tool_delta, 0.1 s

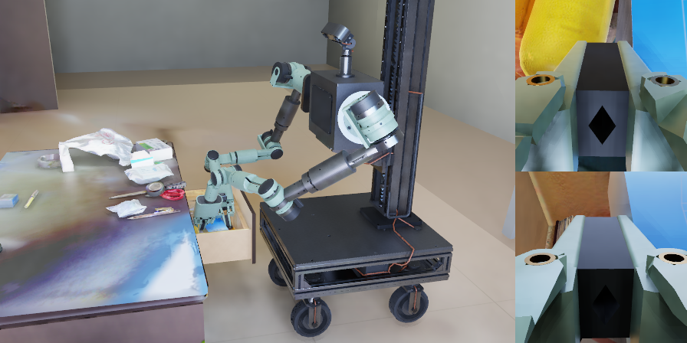R -123 925 1913, 22 63 -75, -97 3 -26, 0. L -225 923 1891, -24 82 52, 95 7 31, 0. Base. Head 0 52. Camera 1241, 0 34 94, 100 0 0

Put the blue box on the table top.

R530497481500500500500 L516499468 B500500500
